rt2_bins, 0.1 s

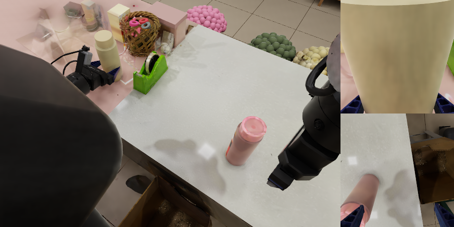R 376 -216 286, 0 -5 -100, -100 3 0, 82. L 441 455 67, 96 20 -19, 21 -98 0, 72. Camera 110 -165 716, 41 38 -83, 68 -74 0

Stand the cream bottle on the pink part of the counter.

0 128 126 128 128 128 128 51 128 128 127 128 128 128 175
